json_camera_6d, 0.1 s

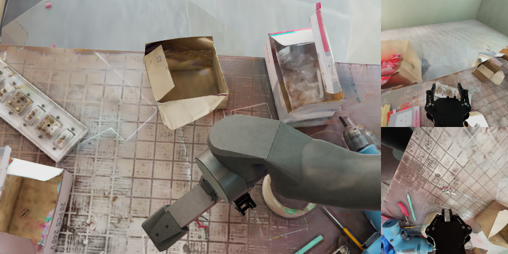R 64 107 907, 4 28 96, -57 -79 25, 13. L -326 -105 809, 30 -56 77, 94 32 -13, 70. Camera 949, 0 -31 -95
{"right": {"position": [0.064, 0.107, 0.907], "rotation": [-0.824, 0.553, -0.122, -0.565, -0.786, 0.251], "gripper": 0.013}, "left": {"position": [-0.326, -0.105, 0.809], "rotation": [0.174, -0.762, -0.624, 0.938, 0.321, -0.130], "gripper": 0.070}}

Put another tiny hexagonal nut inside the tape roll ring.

{"right": {"position": [0.048, 0.115, 0.916], "rotation": [-0.834, 0.534, -0.141, -0.552, -0.794, 0.256], "gripper": 0.012}, "left": {"position": [-0.326, -0.105, 0.809], "rotation": [0.174, -0.762, -0.624, 0.938, 0.321, -0.130], "gripper": 0.070}}
